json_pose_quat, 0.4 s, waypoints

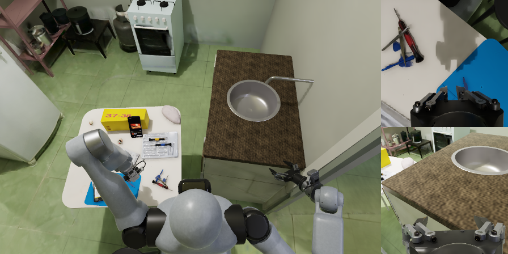R 294 -435 242, 74 34 -58, 41 -91 -1, 90. L 305 331 68, 0 0 -100, -63 78 0, 17. Camera -110 8 1317, 52 -1 -85, -4 -100 -2
{"right": {"position": [0.294, -0.435, 0.242], "rotation": [0.102, -0.870, -0.182, -0.448], "gripper": 0.090}, "left": {"position": [0.305, 0.331, 0.068], "rotation": [0.001, -0.334, 0.943, 0.000], "gripper": 0.017}}

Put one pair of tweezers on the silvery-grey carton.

{"left": {"position": [0.322, 0.220, 0.069], "rotation": [-0.001, -0.096, 0.995, -0.004], "gripper": 0.018}}
